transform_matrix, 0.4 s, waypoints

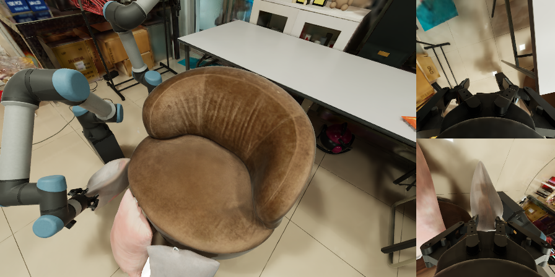R 420 -478 361, -54 48 -69, -84 -26 47, 37. L -139 616 842, -1 0 -100, 96 -28 -1, 85. Camera 1063 -428 1229, -40 53 -74, 75 66 6
right matrix: -0.049 -0.843 -0.536 0.420 -0.837 -0.258 0.483 -0.478 -0.545 0.472 -0.692 0.361; gripper: 0.037
left matrix: 0.279 0.960 -0.009 -0.139 0.960 -0.279 -0.005 0.616 -0.007 -0.007 -1.000 0.842; gripper: 0.085

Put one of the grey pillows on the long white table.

right matrix: 0.162 -0.807 -0.568 0.414 -0.970 -0.237 0.059 -0.453 -0.182 0.541 -0.821 0.485; gripper: 0.000
